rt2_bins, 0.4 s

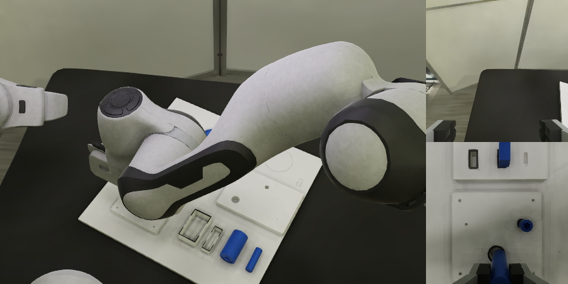R 414 256 58, -1 0 -100, -41 -91 0, 16. L 518 482 209, 71 0 -71, 0 -100 0, 75. Camera -125 64 955, 61 5 -79, 9 -100 0

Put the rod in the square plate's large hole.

0 128 128 128 128 128 128 255 128 128 128 128 128 128 0
